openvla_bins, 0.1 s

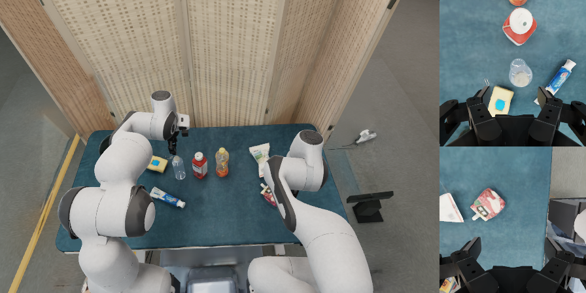R 266 160 1025, -2 58 82, 3 82 -57, 85. L -210 -1 1188, 0 56 83, 7 83 -56, 65. Camera 1236, 0 -57 -82

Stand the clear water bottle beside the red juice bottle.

128 128 128 128 128 128 255 128 128 128 128 128 128 194
